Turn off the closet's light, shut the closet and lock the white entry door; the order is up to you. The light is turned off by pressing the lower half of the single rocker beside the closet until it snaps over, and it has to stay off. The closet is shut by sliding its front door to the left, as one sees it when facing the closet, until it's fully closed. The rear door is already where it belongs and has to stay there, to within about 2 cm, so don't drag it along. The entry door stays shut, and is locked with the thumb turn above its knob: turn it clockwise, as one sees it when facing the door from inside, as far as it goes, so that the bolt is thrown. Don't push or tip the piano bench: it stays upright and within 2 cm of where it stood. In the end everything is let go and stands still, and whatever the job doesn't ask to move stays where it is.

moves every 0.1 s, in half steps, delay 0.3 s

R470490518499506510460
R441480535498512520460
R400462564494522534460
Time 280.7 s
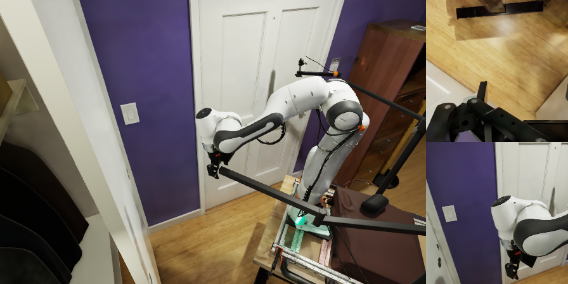C540 R512711445523597505450516415088e608604424

R369448583491528543460
R352442595490532549460
R343440600490534549460
R341440600492534549460
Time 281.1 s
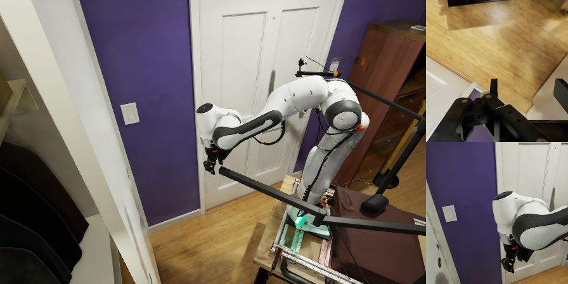C540 R501707452509600503442507419057e607604426

R339440597492534549462
R341438598492534549471
R341436600492534549480
R343434602494534550489
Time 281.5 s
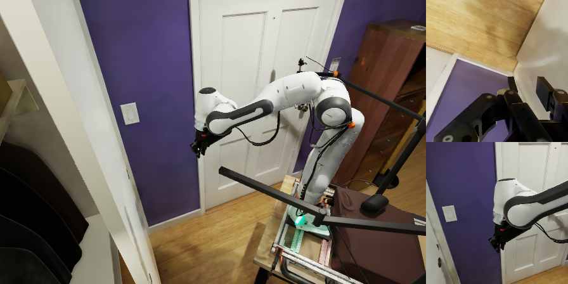C540 R479698467482598501430487429021e602605430

R342432604494536550500
R344430606496536550500
R344428608496538552500
R346424610496538554500
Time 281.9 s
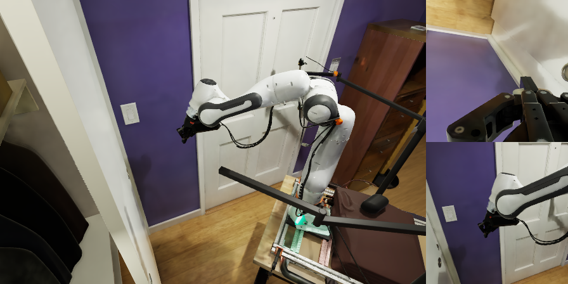C540 R458688482457590504425467442000e594607436

R348422611496538554500
R351418613495538556500
R353414613495540558500
R364418606497538558500
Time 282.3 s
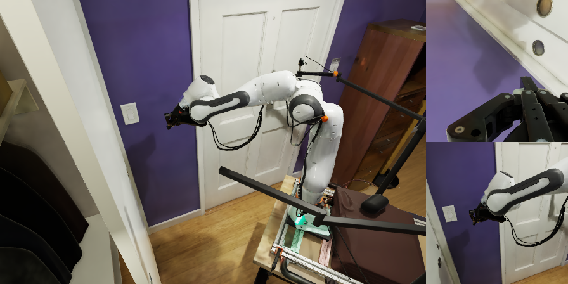C540 R437677498436575515428447456000e584612442

R373422598497534556500
R398438574500526546500
R417448556500520536500
R443464535501512524500
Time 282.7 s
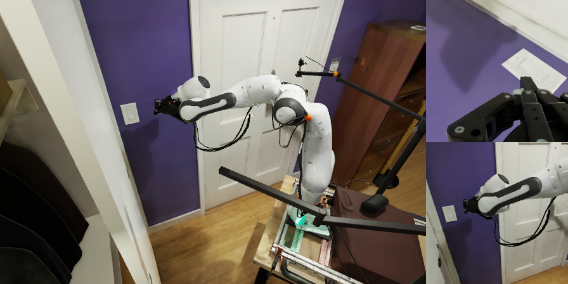C540 R420664513421555528439427471000e572619448

R463474520500508514500
R478480511501504508500
R485484508
R489486505
